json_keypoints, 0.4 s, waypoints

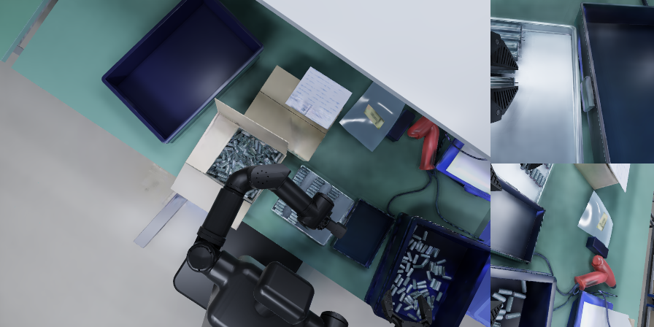R 260 -445 290, 74 32 -59, 39 -92 0, 108. L 371 -124 35, 37 -26 -89, -93 -2 -37, 18. Camera 274 252 1513, 4 3 -100, 55 -83 0
{"right": {"points": [171.1, -482.9, 361.4, 234.8, -386.2, 290.2, 284.8, -503.8, 289.9]}, "left": {"points": [326.8, -92.9, 142.0, 353.0, -124.4, 27.6, 388.4, -123.5, 41.9]}}

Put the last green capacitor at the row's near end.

{"left": {"points": [328.6, 5.7, 240.9, 330.4, -8.8, 120.3, 367.3, -8.8, 126.7]}}
